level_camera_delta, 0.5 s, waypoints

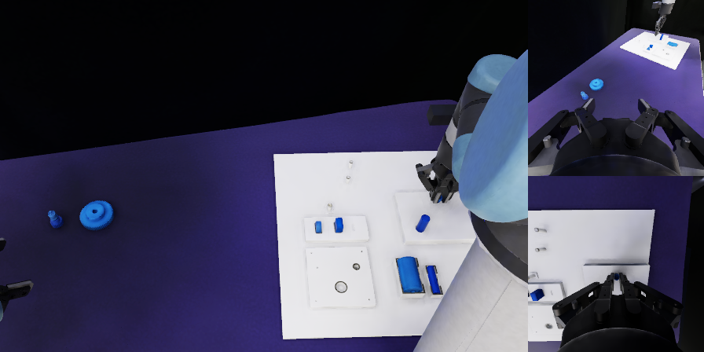R 331 756 516, 0 100 -1, 100 0 3, 11. L -373 665 325, 57 64 51, 66 0 -75, 85. Camera 803, 0 81 59, 100 0 0

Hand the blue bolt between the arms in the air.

R501474502501499500493 L500500500501500500501
